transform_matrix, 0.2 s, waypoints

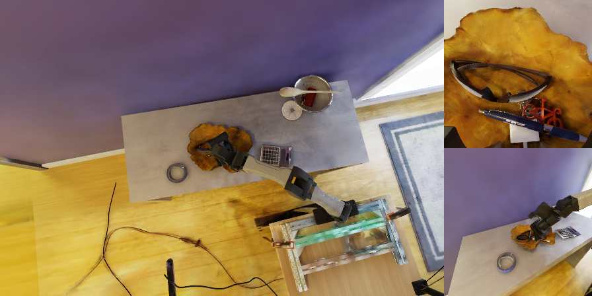R 434 -377 36, 22 -49 -84, -94 -34 -4, 48. Camera 491 -169 1360, -4 -18 -98, -97 24 0
matrix: 0.261 -0.941 0.216 0.434 -0.802 -0.336 -0.494 -0.377 0.538 -0.044 -0.842 0.036; gripper: 0.048

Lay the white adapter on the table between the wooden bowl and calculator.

matrix: 0.260 -0.942 0.213 0.433 -0.798 -0.334 -0.502 -0.384 0.544 -0.039 -0.838 0.036
